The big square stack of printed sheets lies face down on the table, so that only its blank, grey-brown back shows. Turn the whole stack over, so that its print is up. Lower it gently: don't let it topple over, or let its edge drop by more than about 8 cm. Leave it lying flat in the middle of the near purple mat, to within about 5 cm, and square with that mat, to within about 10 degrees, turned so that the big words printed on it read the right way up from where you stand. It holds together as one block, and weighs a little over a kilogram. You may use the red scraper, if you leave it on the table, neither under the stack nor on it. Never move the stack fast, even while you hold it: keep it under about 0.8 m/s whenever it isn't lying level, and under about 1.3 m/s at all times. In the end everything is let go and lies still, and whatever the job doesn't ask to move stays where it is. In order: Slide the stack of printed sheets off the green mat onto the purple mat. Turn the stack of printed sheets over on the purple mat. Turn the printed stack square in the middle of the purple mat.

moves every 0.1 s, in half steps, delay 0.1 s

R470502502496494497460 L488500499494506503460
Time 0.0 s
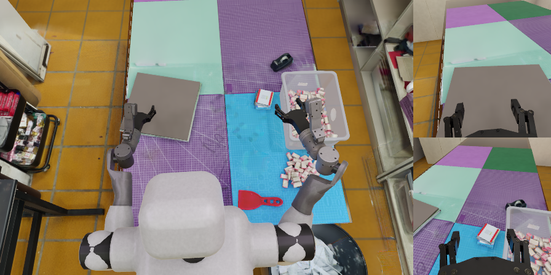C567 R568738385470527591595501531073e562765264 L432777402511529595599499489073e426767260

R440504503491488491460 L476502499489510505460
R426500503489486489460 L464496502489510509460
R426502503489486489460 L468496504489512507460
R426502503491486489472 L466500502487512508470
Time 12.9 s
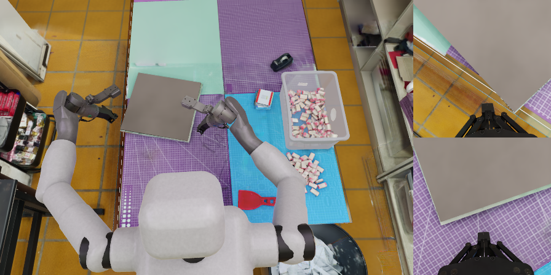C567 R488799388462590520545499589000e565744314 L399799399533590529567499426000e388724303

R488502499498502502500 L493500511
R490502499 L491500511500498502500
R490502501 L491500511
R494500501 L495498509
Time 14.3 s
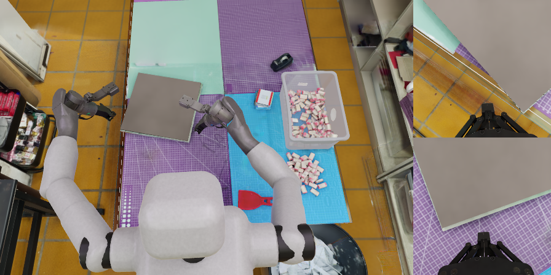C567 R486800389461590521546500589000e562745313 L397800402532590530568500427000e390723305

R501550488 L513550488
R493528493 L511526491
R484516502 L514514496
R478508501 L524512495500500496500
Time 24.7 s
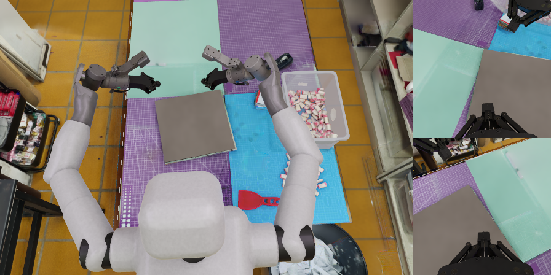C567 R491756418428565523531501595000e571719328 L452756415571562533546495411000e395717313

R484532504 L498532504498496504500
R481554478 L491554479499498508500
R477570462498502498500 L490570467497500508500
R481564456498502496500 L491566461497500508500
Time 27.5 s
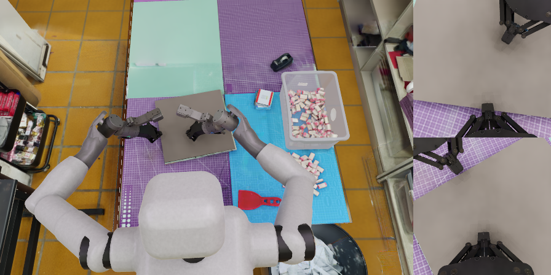C567 R476799380441579516528502596000e572741314 L449799379556579524542498409000e382727292

R504504500
R504504500
R504504500 L496502500
R504504500
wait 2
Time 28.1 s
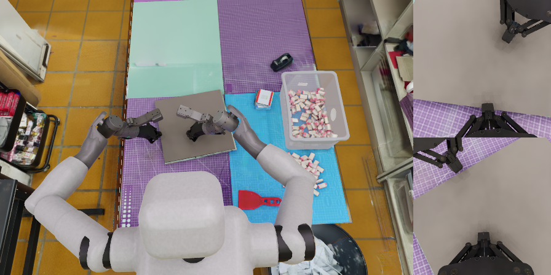C567 R476800380441579516528502596000e573741314 L449800379556579524542498409000e381727291

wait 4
R531496504499498494500 L497498492498498504500
R559492505499496492500 L492494485497496506500
R570488512501498492500 L494490483499496506500
R570490510501498492500 L494490483499496506500
R569492508499496492500 L496490480497496506500
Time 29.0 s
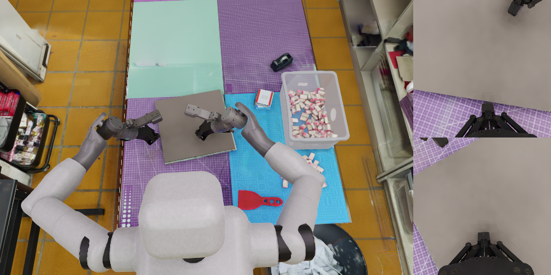C567 R487799381445582514527502596000e579738313 L447799376551582524545499411000e380726290

R567492508499496494500 L496490482497496506500
R570494510501496494500 L496492482499496506500
R572496509501496492500 L494494481499496506500
R569496508499498492500 L496496480497496504500
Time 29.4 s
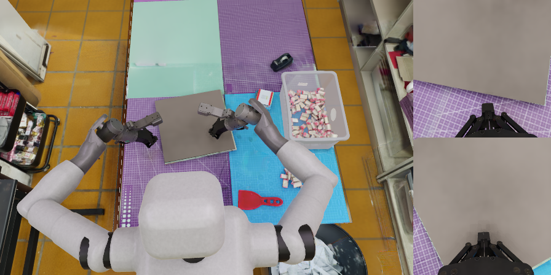C567 R502798382449585512524501597000e586733313 L445798372546585524548500412000e378724288

R567498508499498492500 L496498480497496504500
R570502510499496492500e523488489 L494500481499496506500
R565502508499496494500e519490490 L494500483499496506500
R541500505 L499500488
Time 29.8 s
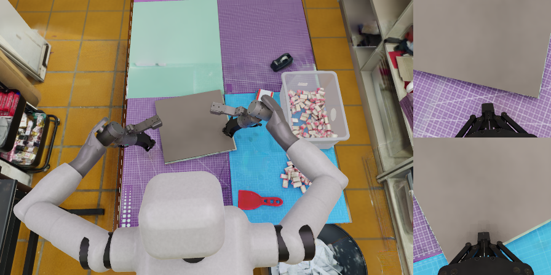C567 R516798383454588510521500598000e591729311 L443799368541588524551500414000e377724286

R535502504500500496500 L501500492498498502500
R533502504 L499500492
R533502506500500496500 L501500492498498502500
R527502505 L499500492
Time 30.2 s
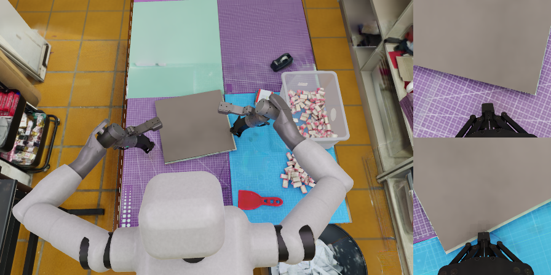C567 R523799384456589509521501598000e594728310 L442799367538589524552500415000e376723285

R521500504502498498500 L501498494
R519500504 L500498496
R514500502 L502500498500498500500
R512500503500500498500 L502500498
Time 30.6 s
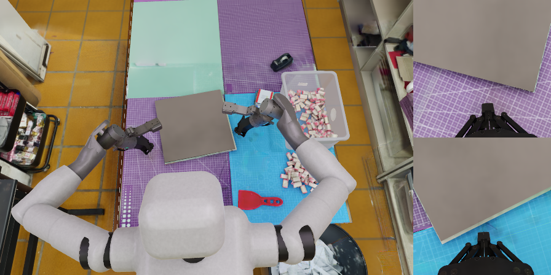C567 R527799384457590509520500598000e595727309 L441799365537590524553500415000e376723284

R512500503 L503498496
R512498503 L502498496500500502500
R510500503e505486505
R504500502e503486508
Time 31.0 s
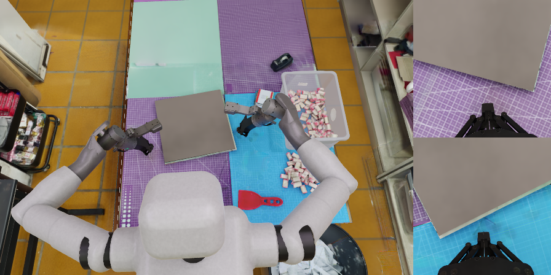C567 R530799384457590509521500598000e596726309 L441800365536590524554501416000e376723284

R504498503
R500496502
hold
hold
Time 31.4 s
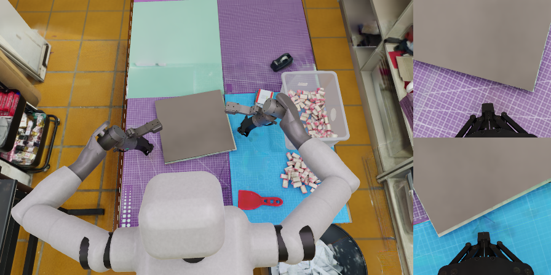C567 R530799384458590509521500598000e596725310 L441800365536590524554501416000e376724284

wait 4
R498528500 L514526502
R498552500 L525550505
R499550494 L524548497
R493532493 L518530498
R483520496 L516520502
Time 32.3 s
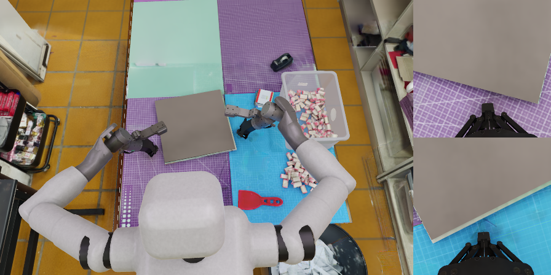C567 R530806384457590509521500598000e595727310 L445806366536590524553501416000e379727286

R477514491498496500500 L522512501
R474508489 L524506499500502496500
R474502489498496502500 L526500499499504494500
R468496486499494506500 L530496496499504494500
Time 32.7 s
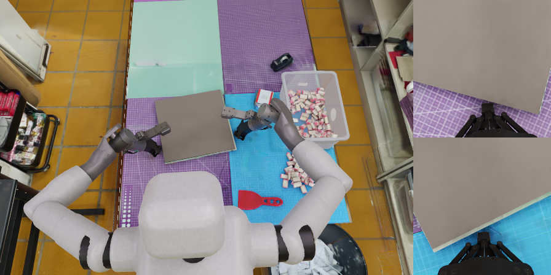C567 R527808384458590509520500598000e593728310 L448808366536590524553501415000e380729287

R464496484499494506500 L536492496501504494500
R462496484499494506500 L536492496501506492500
R457494481499492508500 L540490495501506490500
R453492479497492508500 L544488495501506490500
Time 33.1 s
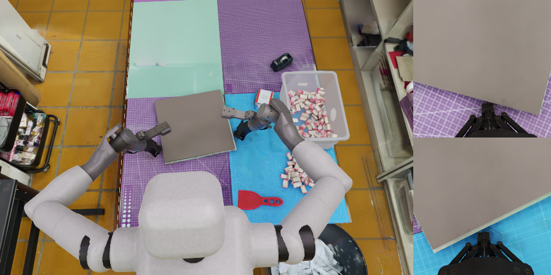C567 R527808384458590509520500598000e593728310 L448808366536590524554501416000e380729287

R449492478497490510500 L550486494501508490500
R445490474497490510500 L554484494501508488500
R440490473497490510500 L556484493501508488500
R441490475497490510500 L556484493501508488500
R443490475497488510500 L556484493501508488500
R443490475497488512500 L556484493503508488500
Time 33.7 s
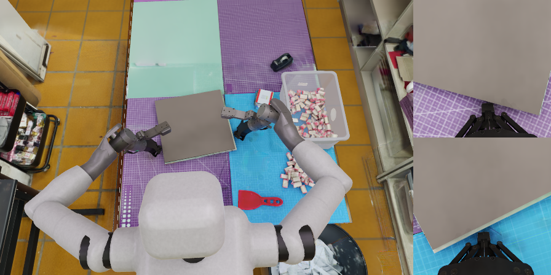C567 R527809384458590509520500598000e593729310 L448808366536590524554501416000e380729287

R443490475497488512500 L556484493503510488500
R443490475495490511500 L556484493501510488500
R443490475495490511500 L556484493500510486500
R443490475497490510500 L556484493500508486500
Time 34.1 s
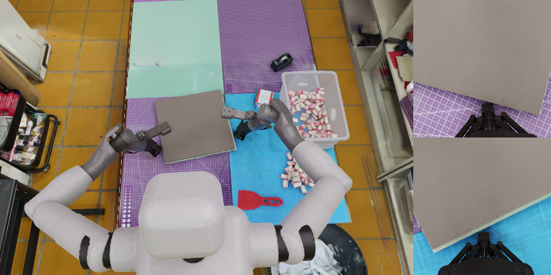C567 R527808384458590509520500598000e593729310 L448808366536590524553501415000e380729287

R443490475497490510500 L556484493503508488500
R443490475497490510500 L556484493503508488500
R443490475497490510500 L556484493501508488500
R443490475497490510500 L556484493501508488500
